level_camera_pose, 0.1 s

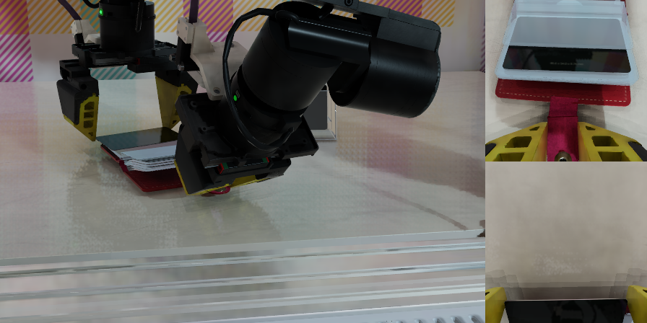R -124 174 696, -3 100 5, 84 0 54, 84. L -25 183 537, -36 72 59, 86 1 51, 20. Camera 197, 0 30 95, 100 0 0
R469544424497600505584500554084 L494546384464572559586501551020

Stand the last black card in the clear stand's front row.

R469542425497600505585500553080 L494545384463571560585500552000
